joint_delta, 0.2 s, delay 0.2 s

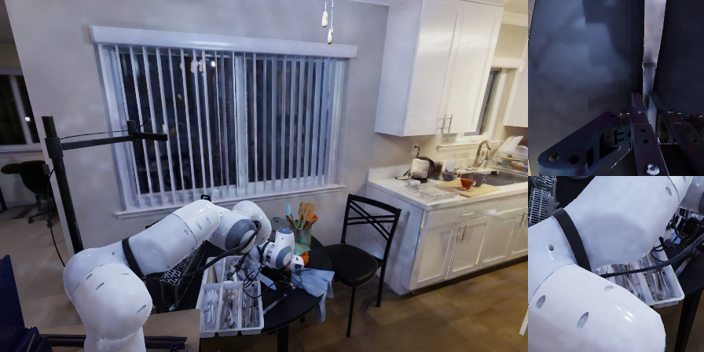R joints 39 74 6 -69 -9 143 13, 521 478 19, -1 -1 -100, -58 82 -1, 11. Camera 238 -502 926, 18 94 -29, 98 -19 0

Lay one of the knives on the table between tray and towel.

R496516501521503499497513
